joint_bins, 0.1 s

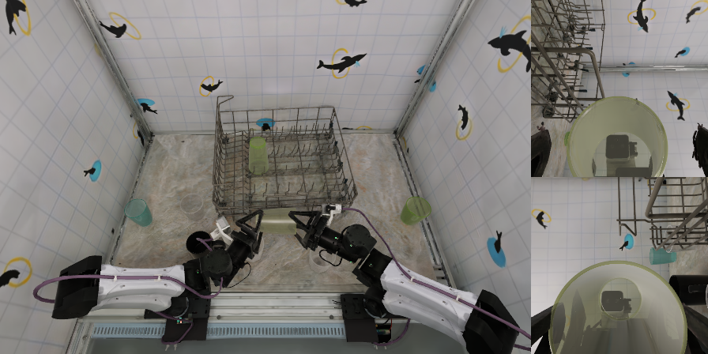R joints 48 45 14 30 -12 91, 185 -49 240, 51 86 -2, -1 -1 -100, 75. L joints -78 54 18 35 -44 -91, 182 45 243, 84 -54 -2, 1 -1 100, 95. Camera -171 15 971, 57 2 -82, 0 -100 -2

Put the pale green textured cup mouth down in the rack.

129 128 128 128 127 128 186 128 129 127 131 129 128 255
